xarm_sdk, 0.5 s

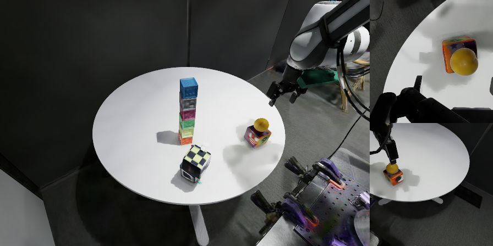R 436 -169 222, 0 0 -100, 42 91 0, 88. Camera 228 486 687, 55 -45 -71, -62 -78 1
arm.set_servo_cartesian([436.4, -168.9, 222.5, 179.9, 0.1, 155.1])
arm.set_gripper_position(850)

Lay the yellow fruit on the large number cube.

arm.set_servo_cartesian([435.5, -166.5, 223.1, 179.9, -0.1, 155.0])
